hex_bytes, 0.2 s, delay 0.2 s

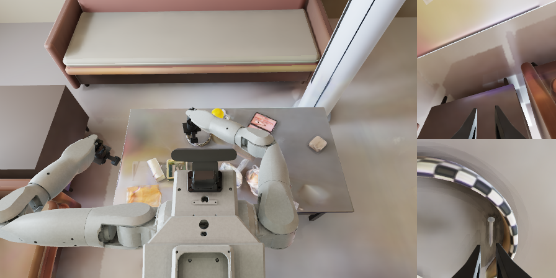R -123 1344 816, -10 99 4, -98 -9 -18, 15. L -575 1230 589, -15 99 7, -38 0 -92, 18. Camera 1382, -1 86 50, 100 1 0

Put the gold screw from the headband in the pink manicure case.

7FD7FC80E800800800D40800800800800800800CE2
